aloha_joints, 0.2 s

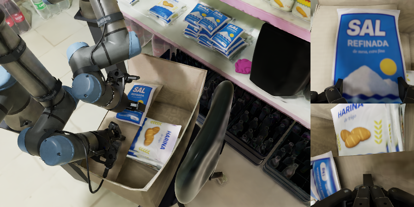R joints -90 -113 -146 3 126 15, 386 -287 348, 20 58 -79, -14 -78 -61, 0. L joints -138 -127 -94 -60 113 -142, 384 -161 348, 17 40 -90, 98 -1 18, 72. Camera 714 -615 1222, -25 48 -84, 94 33 -9
[-2.402, -2.219, -1.642, -1.054, 1.972, -2.484, 0.82, -1.579, -1.970, -2.556, 0.061, 2.191, 0.266, 0.00]

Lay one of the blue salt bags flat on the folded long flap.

[-2.402, -2.219, -1.642, -1.054, 1.972, -2.484, 1.00, -1.579, -1.970, -2.556, 0.061, 2.191, 0.266, 0.00]
